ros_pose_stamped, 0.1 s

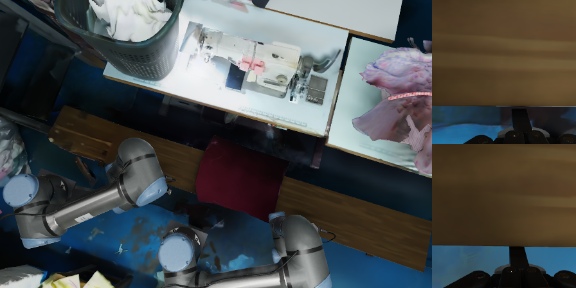R 228 -827 413, 25 -11 -96, 8 -99 14, 0. L 196 -81 413, 24 -11 -97, 8 -99 13, 0. Camera 170 -370 2155, 19 7 -98, 36 -93 0
right_pose: {position: {x: 0.2276, y: -0.8267, z: 0.4132}, orientation: {x: 0.989, y: 0.050, z: 0.121, w: 0.064}}
right_gripper: {position: 0.0001}
left_pose: {position: {x: 0.1961, y: -0.0810, z: 0.4129}, orientation: {x: 0.990, y: 0.050, z: 0.117, w: 0.062}}
left_gripper: {position: 0.0001}

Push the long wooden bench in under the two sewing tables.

right_pose: {position: {x: 0.2390, y: -0.8273, z: 0.4164}, orientation: {x: 0.989, y: 0.052, z: 0.126, w: 0.066}}
left_pose: {position: {x: 0.2065, y: -0.0822, z: 0.4152}, orientation: {x: 0.989, y: 0.051, z: 0.122, w: 0.063}}
left_gripper: {position: 0.0000}
